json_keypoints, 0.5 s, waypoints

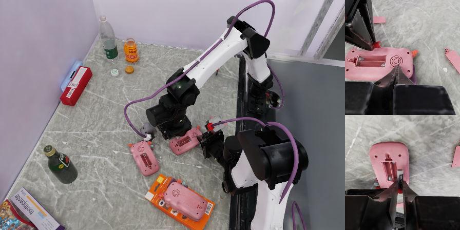R 274 -33 56, 8 5 -100, 65 -76 2, 9. L 207 -40 39, 67 -71 -21, -73 -68 2, 0. Camera 216 461 850, 10 -58 -81, -98 -19 1
{"right": {"points": [264.1, -39.0, 175.1, 264.5, -22.0, 55.4, 283.5, -44.3, 55.9]}, "left": {"points": [126.9, 45.9, 64.7, 199.6, -46.7, 39.4, 214.2, -33.0, 39.1]}}

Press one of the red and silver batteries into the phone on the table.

{"right": {"points": [263.7, -35.6, 174.2, 265.5, -21.4, 54.7, 278.8, -36.4, 54.7]}, "left": {"points": [126.4, 46.6, 64.1, 198.0, -46.0, 35.6, 212.7, -32.4, 35.5]}}
